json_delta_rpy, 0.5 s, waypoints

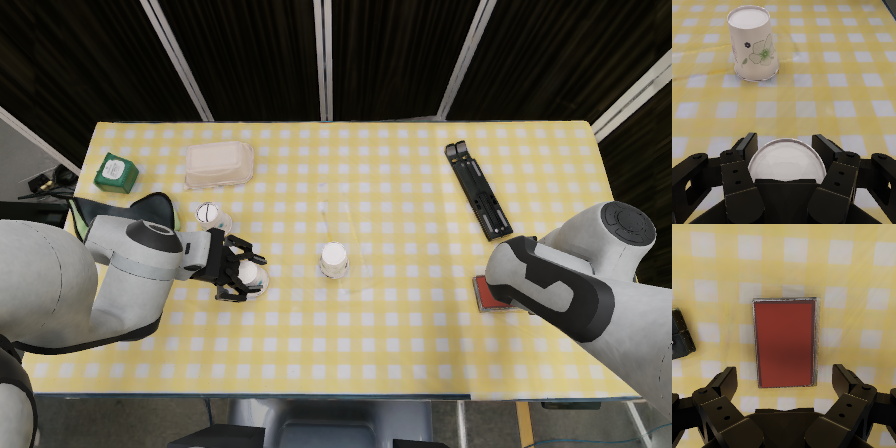R 432 -379 89, -1 0 -100, -99 -14 1, 85. L 415 172 63, 3 -71 -70, -100 -5 1, 51. Camera 224 -20 867, 37 4 -93, 7 -100 -1

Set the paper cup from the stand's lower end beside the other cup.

{"right": {"position": {"x": 0.0, "y": 0.0, "z": -0.1}}, "left": {"position": {"x": 0.1, "y": -1.3, "z": 21.1}, "rotation": {"roll": 0.0, "pitch": 0.1, "yaw": 0.0}}}
